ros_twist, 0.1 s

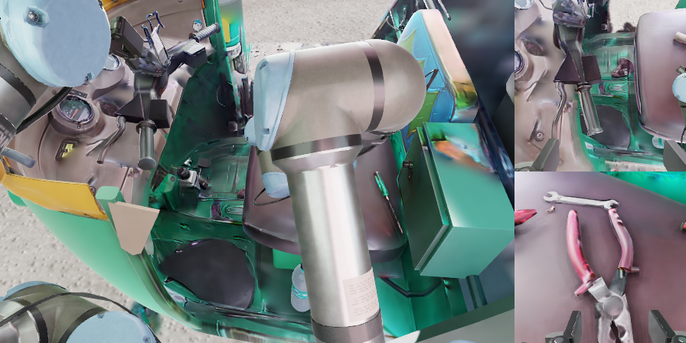R 643 -76 41, 39 -54 -75, -81 -59 0, 61. L 372 300 537, 50 1 -87, 0 -100 -1, 87. Camera -122 1 840, 67 10 -74, 9 -99 -5

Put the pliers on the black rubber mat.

right_twist: {linear: {x: 0.015, y: -0.021, z: -0.033}, angular: {x: 0.00, y: 0.00, z: 0.00}}
right_gripper: {position: 0.060}
left_twist: {linear: {x: 0.000, y: 0.000, z: 0.000}, angular: {x: 0.00, y: 0.00, z: 0.00}}
left_gripper: {position: 0.087}
